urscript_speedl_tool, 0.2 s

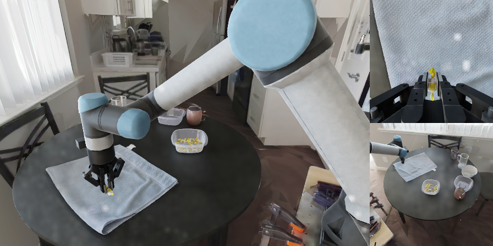R -245 477 559, -1 100 0, 74 0 67, 13. Camera 551, 0 41 91, 100 -1 0

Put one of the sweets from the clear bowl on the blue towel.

speedl(in_tool([-0.005, -0.007, 0.002, 0.02, 0.01, -0.05]), a=5)
rq_move(254)
